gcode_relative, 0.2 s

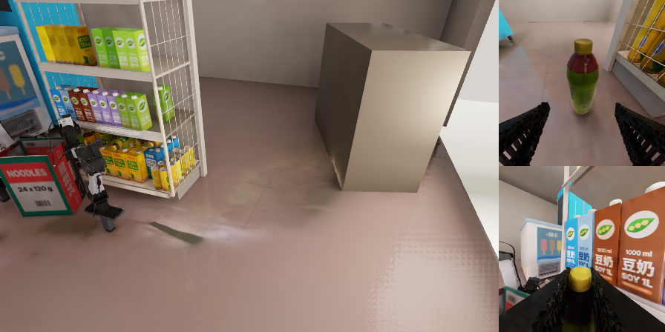R 206 -123 423, 65 66 38, 71 -71 1, 30. L 377 323 69, 90 -23 -38, -25 -97 0, 93. Camera -907 -1571 1074, 80 27 -53, 32 -95 0

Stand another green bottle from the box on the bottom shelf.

T1 G91 G1 X5.7 Y5.0 Z-24.7 A-1.1 B1.2 C-1.4 S24.5
T2 G91 G1 X0.0 Y0.0 Z0.0 A0.0 B0.0 C0.0 S94.0
